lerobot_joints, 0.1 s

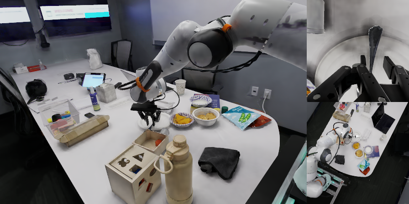R joints 11 67 -13 -70 13 138 55, 743 6 33, 3 -5 -100, 86 50 0, 35. Camera 30 534 592, 71 -56 -43, -65 -75 -9
{"j1.pos": 10.9, "j2.pos": 67.5, "j3.pos": -13.5, "j4.pos": -69.5, "j5.pos": 13.3, "j6.pos": 137.8, "j7.pos": 55.3, "grip.pos": 40}

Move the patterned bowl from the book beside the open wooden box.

{"j1.pos": 10.2, "j2.pos": 61.5, "j3.pos": -14.3, "j4.pos": -75.1, "j5.pos": 13.2, "j6.pos": 137.0, "j7.pos": 52.8, "grip.pos": 40}
